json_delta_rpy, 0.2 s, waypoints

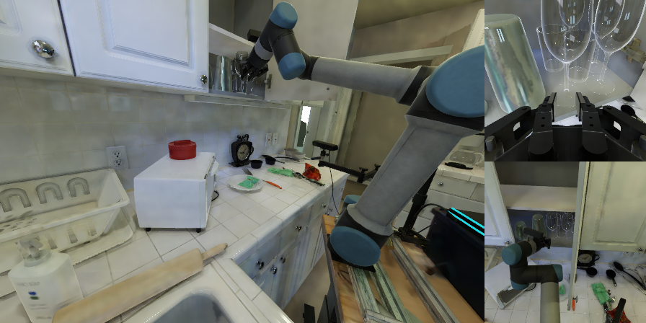R 514 -153 562, 59 -67 -45, -75 -66 0, 26. Camera 252 633 429, 30 -90 -31, -94 -33 6

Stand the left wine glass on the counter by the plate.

{"arm": {"position": {"x": 3.4, "y": -3.5, "z": -5.1}, "rotation": {"roll": 0.8, "pitch": 0.6, "yaw": 0.0}}}
